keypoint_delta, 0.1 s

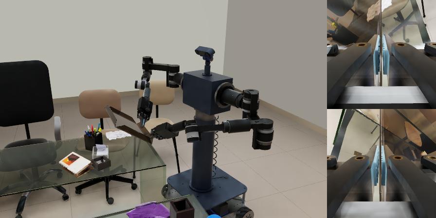R -135 723 1681, -8 51 -86, -76 -59 -28, 3. L -78 725 1522, -61 50 61, 76 59 28, 3. Base. Camera 860, 0 34 94, 100 0 0

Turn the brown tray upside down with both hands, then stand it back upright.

R503504505504503502510510505 L501504505507503502512510504 B500500500
